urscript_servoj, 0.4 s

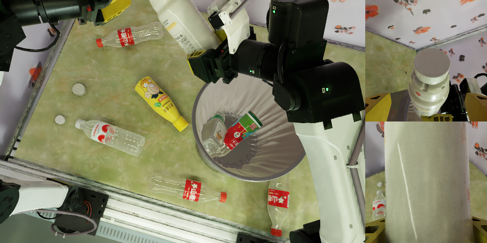R joints 30 111 127 -53 -33 -15, 391 25 364, 31 81 -50, 91 -41 -11, 58. L joints -4 91 111 -42 45 -49, 408 165 447, 62 -73 -28, -16 -47 87, 68. Camera 135 0 773, 24 6 -97, 26 -97 1
servoj([0.5249, 1.9391, 2.2245, -0.9295, -0.5709, -0.2702]) # right
rq_move(97) # right
servoj([-0.0692, 1.5894, 1.9302, -0.7346, 0.7799, -0.8472]) # left
rq_move(69) # left

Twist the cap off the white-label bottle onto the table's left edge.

servoj([0.4034, 1.8182, 2.1025, -1.0167, -0.6645, -0.6252]) # right
rq_move(147) # right
servoj([-0.0846, 1.5002, 1.8275, -0.7522, 0.9567, -0.7204]) # left
rq_move(68) # left
